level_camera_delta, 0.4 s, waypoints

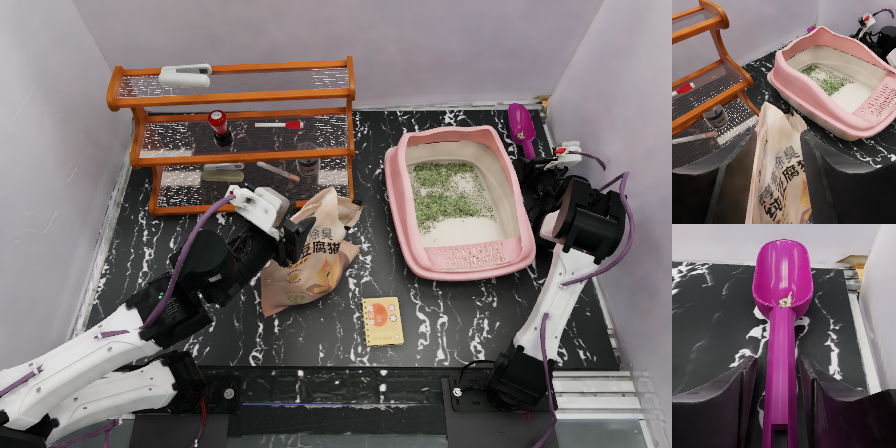R 486 912 731, -11 -2 99, 99 1 11, 38. L -64 615 385, 61 1 80, 79 5 -61, 39. Camera 934, -1 86 51, 100 1 0

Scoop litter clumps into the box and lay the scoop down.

R500501500500500500499 L495502500499498502499
